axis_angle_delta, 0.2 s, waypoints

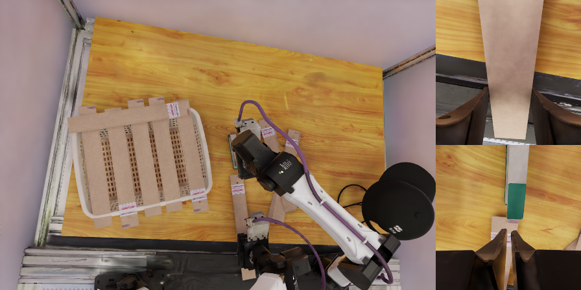R 335 -22 87, 25 5 -97, 21 -98 0, 4. L 73 -43 26, 21 6 -98, 9 -100 -5, 43. Camera 302 198 827, 13 -19 -97, -2 -98 19

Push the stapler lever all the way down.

right position: 1.5 -0.3 -0.1; rotation: -0.36 0.68 0.63 0.5
left position: 1.3 -0.5 0.3; rotation: -0.84 0.12 -0.53 1.3; gripper: 0.1
